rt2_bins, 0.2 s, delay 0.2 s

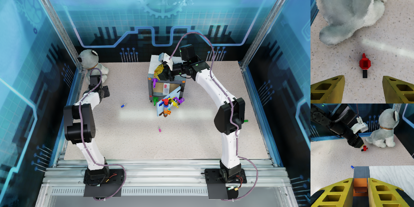R 445 36 277, 11 92 -38, 99 -12 -2, 14. L 474 376 76, 61 20 -76, 30 -96 -1, 46. Camera -151 34 984, 51 1 -86, 0 -100 -1

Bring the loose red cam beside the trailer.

0 128 128 125 128 128 128 255 128 128 128 128 128 128 128
